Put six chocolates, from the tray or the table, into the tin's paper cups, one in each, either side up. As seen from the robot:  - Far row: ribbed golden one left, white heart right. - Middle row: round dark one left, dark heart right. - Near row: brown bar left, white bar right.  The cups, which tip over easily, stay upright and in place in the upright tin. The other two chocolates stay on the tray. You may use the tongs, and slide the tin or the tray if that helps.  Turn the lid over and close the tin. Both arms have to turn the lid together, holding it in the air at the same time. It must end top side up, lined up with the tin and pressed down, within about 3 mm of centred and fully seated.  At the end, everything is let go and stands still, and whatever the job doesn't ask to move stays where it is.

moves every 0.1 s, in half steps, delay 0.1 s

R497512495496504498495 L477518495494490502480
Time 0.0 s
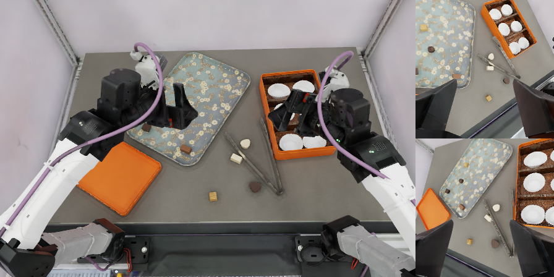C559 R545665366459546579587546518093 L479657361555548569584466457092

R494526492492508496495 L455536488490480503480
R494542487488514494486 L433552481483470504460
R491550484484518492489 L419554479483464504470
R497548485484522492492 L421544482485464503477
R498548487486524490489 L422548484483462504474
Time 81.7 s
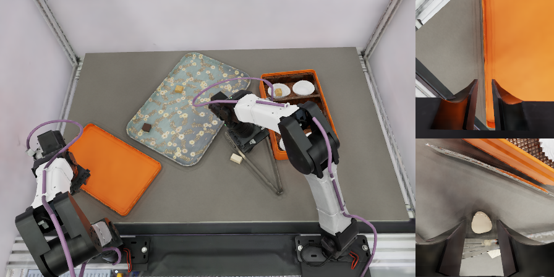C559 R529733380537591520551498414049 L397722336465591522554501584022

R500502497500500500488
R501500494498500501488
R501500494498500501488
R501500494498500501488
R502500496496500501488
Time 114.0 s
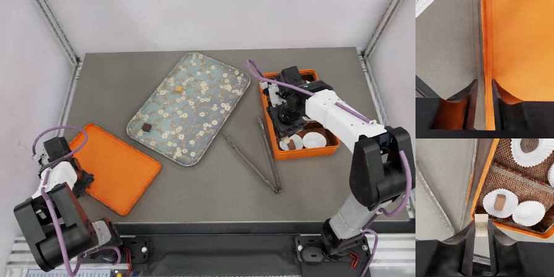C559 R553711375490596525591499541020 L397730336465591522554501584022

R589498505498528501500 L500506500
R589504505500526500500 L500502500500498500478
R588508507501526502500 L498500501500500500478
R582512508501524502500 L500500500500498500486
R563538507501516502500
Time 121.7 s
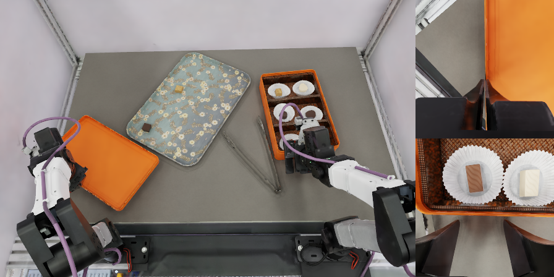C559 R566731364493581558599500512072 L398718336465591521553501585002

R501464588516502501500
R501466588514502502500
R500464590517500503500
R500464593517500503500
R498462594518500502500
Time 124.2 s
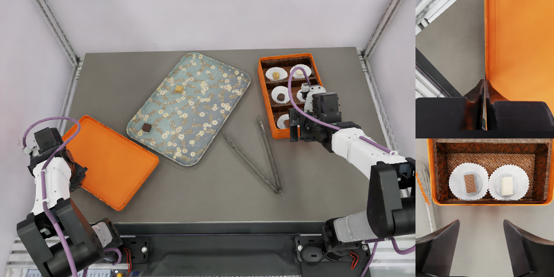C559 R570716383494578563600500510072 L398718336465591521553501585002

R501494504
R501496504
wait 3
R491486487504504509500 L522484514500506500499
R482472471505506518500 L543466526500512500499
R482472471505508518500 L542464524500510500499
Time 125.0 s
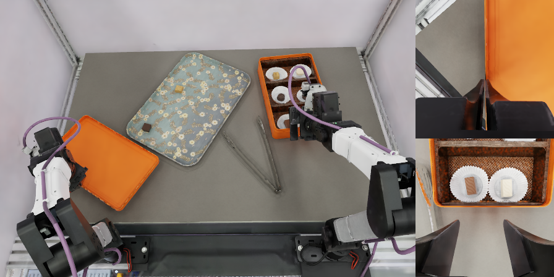C559 R569715384493577564600501509072 L398717336465591522554501584002

R477472457506508525492 L550454529500510500499
R472484446499508530492 L552454522497504500499
R467490433497510534494 L563448524496506501499
R472494446495508528500 L550460516
R470492448495508528494 L548466513496502501499
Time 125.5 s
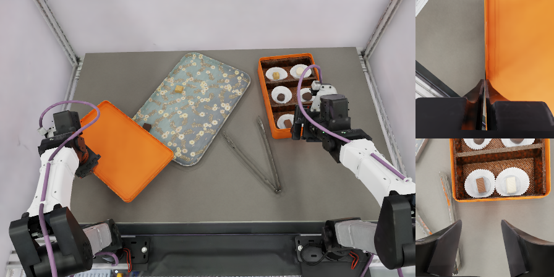C559 R567705379487570571599514504065 L409709345469590529565498576002

R466494445495506531494 L549470510491500501499
R464492435494508533495 L560462519492504503499
R469496446495506528500 L548468520494504502499
R469492449495506528500 L546470517497502502499
R469498449494508529500 L546472517495502503499
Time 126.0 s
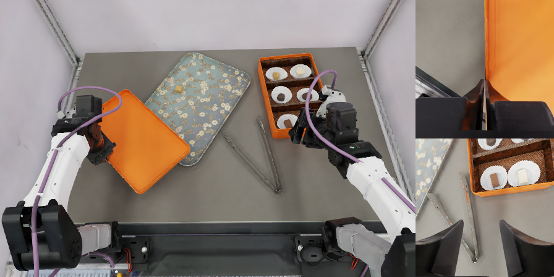C559 R562698373480563575596529501059 L420703351472591531571498570002

R466496438494508533500 L562466525495506503499
R471500449494506526500 L549472521496504505499
R471498452495508528500 L547476521496502505499
R467502453494508529500 L547478518496502505499
R461502444493508532500 L561474528496506505499
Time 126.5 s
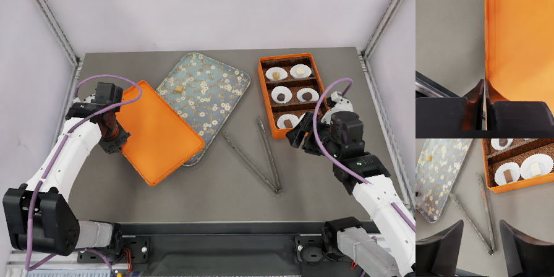C559 R558691366473556578590544499059 L431698357474591532576499565002

R473504455494508526500 L547478521498504504499
R472504461494512526500 L545482522499504506499
R472510464492514527500 L547484521497504507499
R462512456492514530500 L564480531497508507499
R475514468493514522500 L551484523499506506499
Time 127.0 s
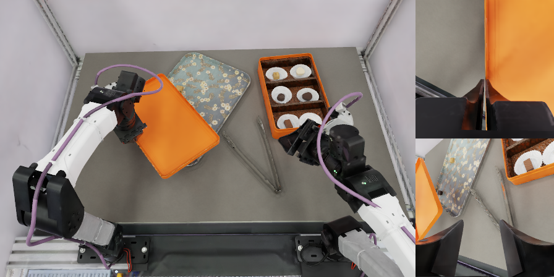C559 R550686358464548580580560499059 L443695363477591534581499559002

R477512475495518521500 L546486524499504506499
R476514480496520522500 L546486524497504507499
R465518475496518525500 L561480535497508507499
R480516485497518520500 L548486527499506506499
R482508495501522522500 L547488521497508507499
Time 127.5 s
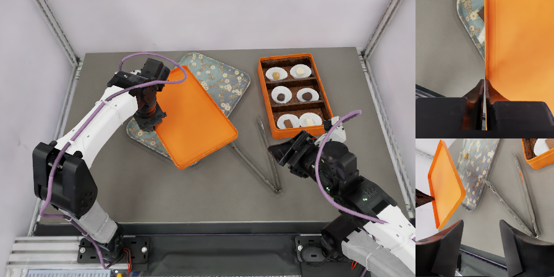C559 R542684350459543580570571498059 L456693372480591536585498552002

R478506501502524523500 L545488519497508507499
R465508493504522527500 L563482534500510507499
R473506497503518522500 L549488524500508507499
R475506503506524525500 L548490520497508507499
R470508506507526527500 L545488519497508507499
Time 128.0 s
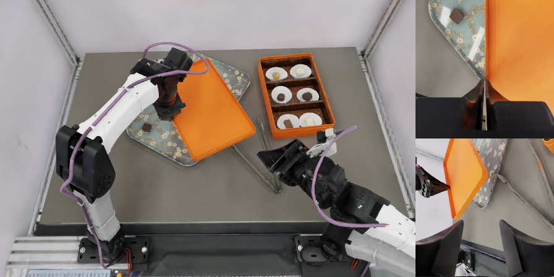C559 R535684347457537583560580496059 L468692378483591537589498545002

R456516500506524530500 L559480532499510508499
R467516501503520522500 L547488521500508507499
R466510507506524530500 L545492515497510510499
R459506507508528536500 L540492511495510511499
R444512498509526540500 L528486512497508510499
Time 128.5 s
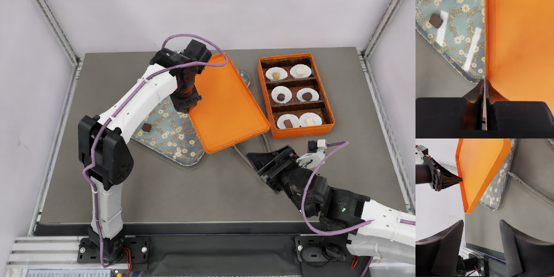C559 R527685345459529586548587494059 L480690385486591539592498539002

R439514494509524540500 L515492504499504508499
R451502500510526545500 L491498484495502511499
R458490503512526548500 L485494482495500511499
R461486500512526548500 L486494488499500508499
R462488498511524546500 L489492491499500508499
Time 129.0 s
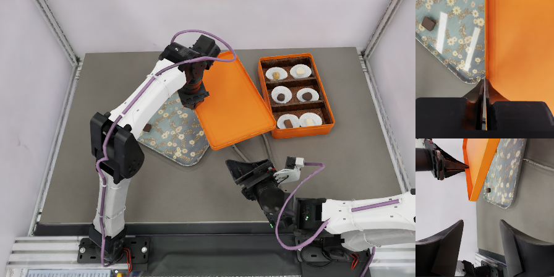C559 R513690343461519590534594494059 L484690387486591538593499537002

R482484498508520539500 L490492493
R486482500507518537500 L494492495
R488476501505516535500 L498498497
R483488497506514530500
R488492496503510522500
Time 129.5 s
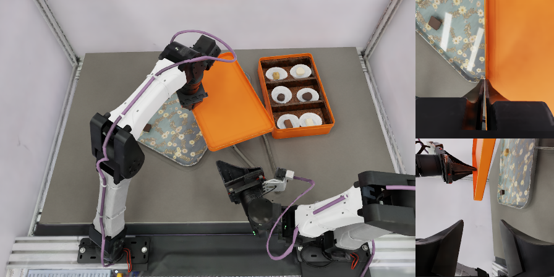C559 R506690342466509594517599497059 L482689386483591538593502537002

R490486497503508522500
R493484497503508518500
R489492495503508515500
R487502492503506510500
R488504494503506508500
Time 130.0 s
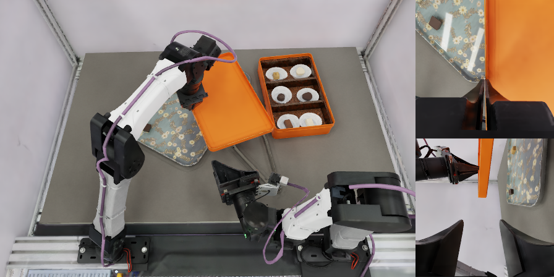C559 R503689342469504595505600498059 L482689386483591538593502537002

R491502494503506508500
R497500495502504503500
R501502494
R505502497
R505506497
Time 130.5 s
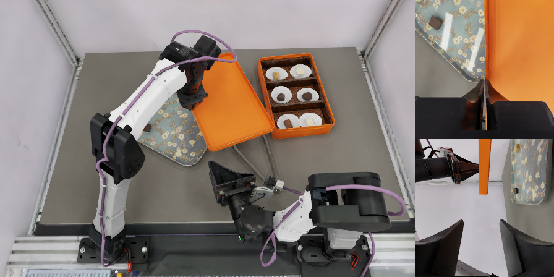C559 R501689341471501596499600499059 L482689386483591538593502537002

R504508495
R504508495
R502508496
R503508498
R503508500
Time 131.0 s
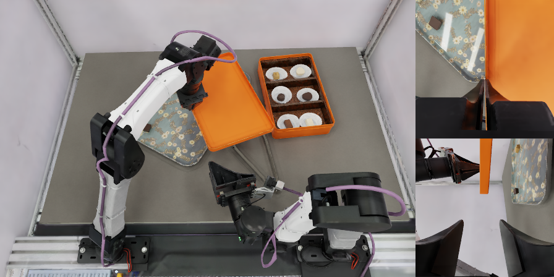C559 R501688341471501596500600499059 L482689386483591538593502537002

R502508499
R502506499
R502506499
R502506499
R502506499
R502506499
R503506500
R501504502
hold
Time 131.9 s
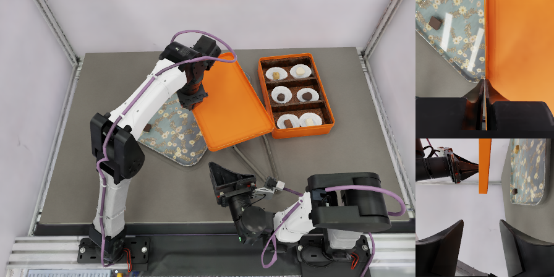C559 R502689341471501596501600499059 L482689386483591538593502537002

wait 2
R494502529501500502500
R487500558501500504500
R480498583503500508500
R471486591502498513500
R461478574503492518500
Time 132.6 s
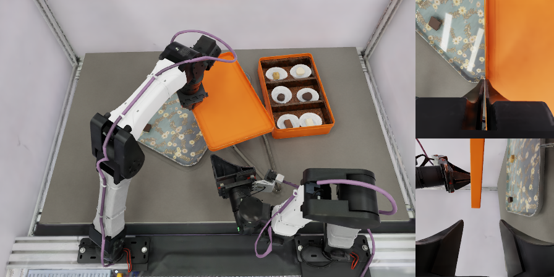C559 R503692349476502597505600499059 L482689386483591538593502537002

R459474560503490518500
R465476544503490515500
R468478537502490513500
R474478528501492512500
R476478525501492512500
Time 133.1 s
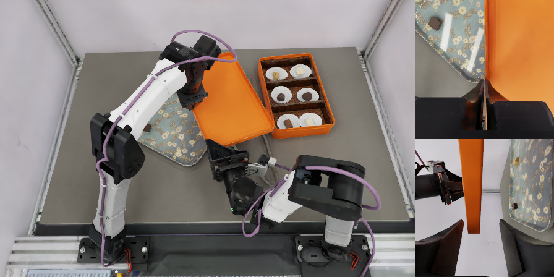C559 R499692360474501597502600500059 L482689386483591538593502537002

R481480518501494512500
R484482512501496509500
R487482506501496509500
R487480506503498510500
R489478505503498510500
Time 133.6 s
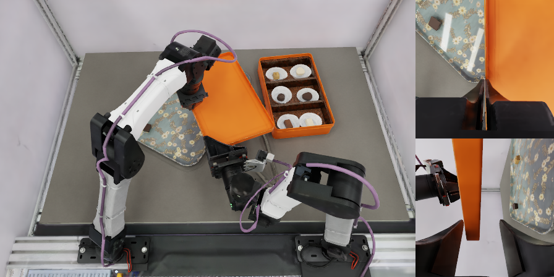C559 R498692362473501596502600499059 L482689386483591538593502537002

R490478507503498510500
R492478506503498510460
R495482503501498509460
R498488501500500507460
R500494500501500504479
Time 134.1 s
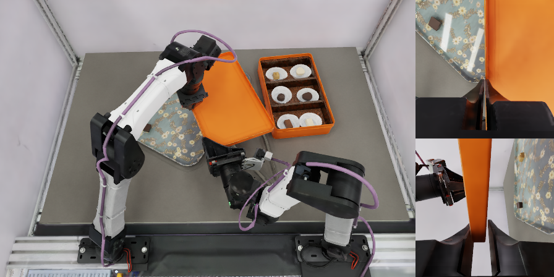C559 R496690363472500596498600500019 L482689386483591538593502537002

R500498500500500500484
R500498500500500500485
R500498500500500500485
R514486502504500488490 L512490499504500488499
R527476503510500476490 L524480500509500474499
R541462503514500461490 L540468501514500461499
R552448500521498453490 L548450498519500450499
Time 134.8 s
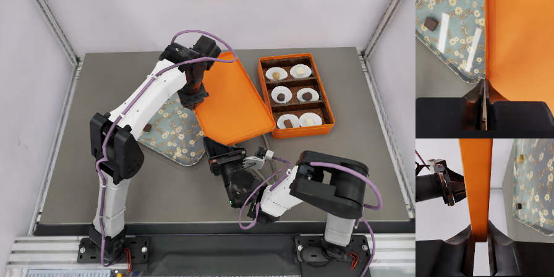C559 R498690363472501596503600500017 L484690387487591539593497536002

R554438501523496449490 L550438499521498446499
R556438502525496445490 L553440499521498443499
R557444504525496445490 L556444500518500443499
R557448504524498444490 L557450501518500443499
R558448503524498444490 L558450503518502443499
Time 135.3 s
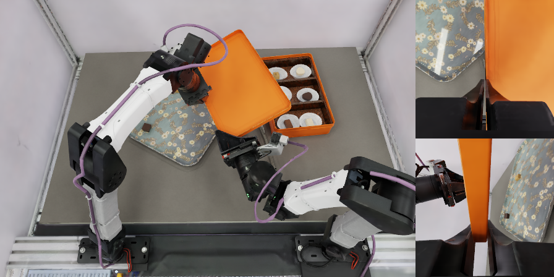C559 R507680364470499595533594511017 L493681387514585551586464536002

R557448501524498444490 L559450500518502443499
R557446501525498445490 L559446500518502443499
R556446502525498445490 L557446501521502443499
R556446502525498445490 L556444502522502445499
R554442504527498444490 L557440504524500444499
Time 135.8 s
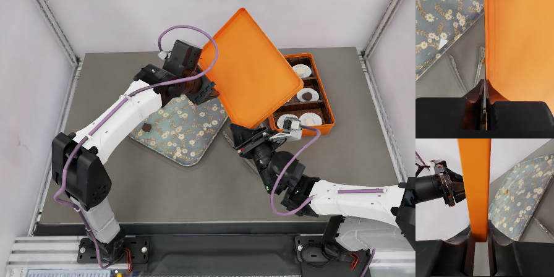C559 R516672364467499594561576522017 L503675388539570559568435532002

R554436504528498446490 L558434506527500444499
R553432506530498445490 L556430507528500443499
R552430505528498443490 L555428508528498443499
R551430506528496443490 L555426508530498442499
R551428506528496443490 L553426506530498442499
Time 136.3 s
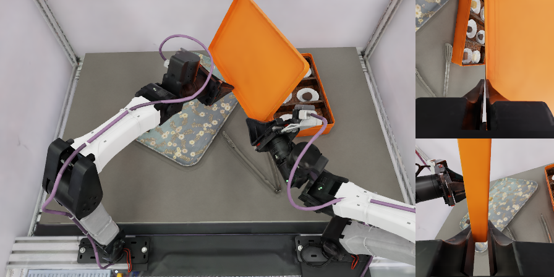C559 R526664365464499593581550531017 L513669388557548567543413525002

R552428505531496444490 L553426506531498444499
R551428503531496444490 L552424505531496444499
R551426503531496444490 L554422504533496443499
R551430503530496442490 L555428505533496443499
R552436505528496443490 L556434507530496442499
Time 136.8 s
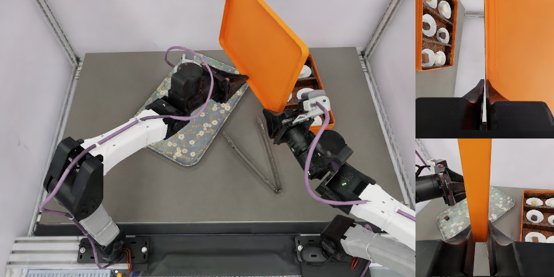C559 R534654365461499592590518539017 L522660389565518573512402514002

R551438503528496443490 L555438505530496442499
R550436501528494443490 L553436502530496442499
R547434501530492442490 L549434500533494443499
R546432499531492444490 L546432499533492443499
R545430498531492444490 L546426499533492443499
